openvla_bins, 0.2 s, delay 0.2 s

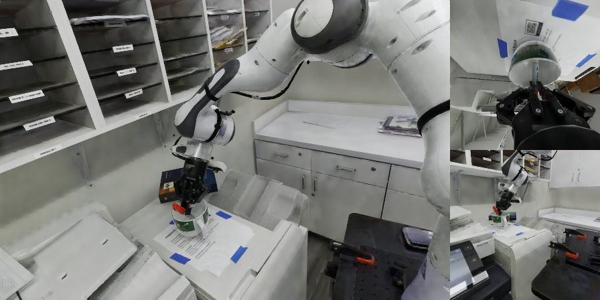R -127 194 783, -21 97 -8, 83 13 -53, 18. Camera 606, -13 -89 -45

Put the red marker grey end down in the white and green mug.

128 130 129 128 127 127 0
